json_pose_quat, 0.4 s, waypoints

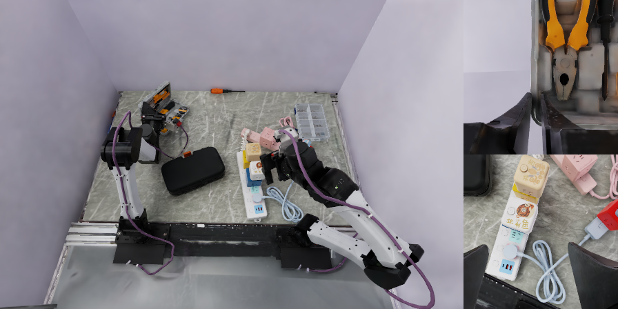R 183 -175 262, 72 37 -59, 46 -89 1, 88. L 524 353 146, 99 8 13, 10 24 -97, 11. Camera -192 -40 976, 50 1 -87, 2 -100 0
{"right": {"position": [0.183, -0.175, 0.262], "rotation": [0.105, -0.865, -0.212, -0.442], "gripper": 0.088}, "left": {"position": [0.524, 0.353, 0.146], "rotation": [0.608, -0.432, 0.500, -0.441], "gripper": 0.011}}

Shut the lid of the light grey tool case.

{"right": {"position": [0.183, -0.175, 0.263], "rotation": [0.104, -0.865, -0.211, -0.442]}, "left": {"position": [0.527, 0.349, 0.143], "rotation": [0.605, -0.426, 0.507, -0.443], "gripper": 0.000}}
